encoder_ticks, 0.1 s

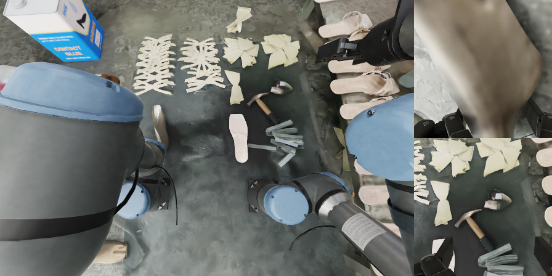R joints -73 -55 -113 -76 82 16, 379 -317 410, 46 -2 -89, -4 -100 0, 88. L joints -8 -78 -155 -41 120 38, 34 479 39, -50 1 -87, 59 -73 -35, 64. Camera 88 -3 751, 23 2 -97, 2 -100 -2
1213,1423,760,1188,2977,2225,88,1953,1157,286,1587,3410,2475,64

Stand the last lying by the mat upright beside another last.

1213,1423,760,1188,2977,2225,88,1953,1169,291,1569,3410,2474,23
